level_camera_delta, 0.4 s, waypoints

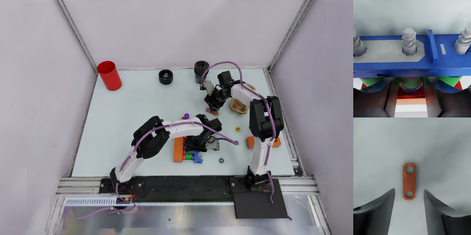R 190 910 605, -42 87 26, 51 -1 86, 46. L 44 941 376, -8 100 0, -9 -1 -100, 36. Camera 969, -1 86 51, 100 2 0

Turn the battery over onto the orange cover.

R500500500500500500501 L560471503498497452484
